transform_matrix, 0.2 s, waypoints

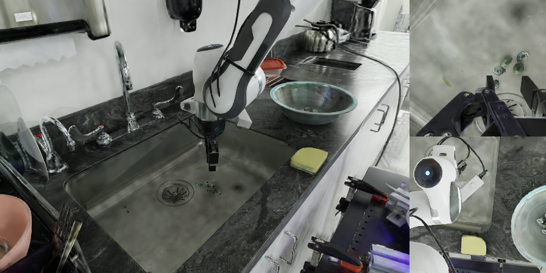R 559 58 84, 0 3 -100, -64 77 2, 35. Camera 193 590 572, 50 -69 -52, -82 -57 -3
matrix: -0.767 -0.641 -0.001 0.559 -0.641 0.767 0.026 0.058 -0.016 0.020 -1.000 0.084; gripper: 0.035

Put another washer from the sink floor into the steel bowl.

matrix: -0.750 -0.661 -0.001 0.570 -0.661 0.750 -0.003 0.065 0.002 -0.002 -1.000 0.065
